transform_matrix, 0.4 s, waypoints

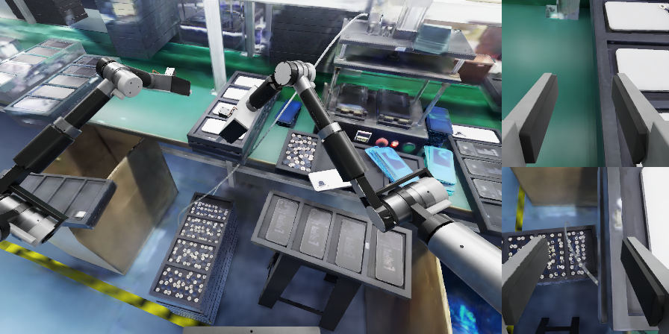R 703 88 156, 23 56 -80, 94 -33 4, 40. L 877 229 198, 71 -33 -63, -35 -93 9, 30. Base. Head 0 50. Camera 147 -2 653, 65 0 -76, 0 -100 0
right matrix: 0.240 0.943 0.229 0.703 0.761 -0.329 0.559 0.088 0.603 0.040 -0.797 0.156; gripper: 0.040
left matrix: 0.614 -0.353 0.705 0.877 -0.159 -0.931 -0.328 0.229 0.773 0.089 -0.628 0.198; gripper: 0.030
base: 0.000 0.000 0.000
head: 0.000 0.873

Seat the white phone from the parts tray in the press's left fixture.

right matrix: 0.239 0.941 0.239 0.688 0.759 -0.335 0.558 0.081 0.606 0.048 -0.794 0.176
left gripper: 0.028
head: 0.000 0.871
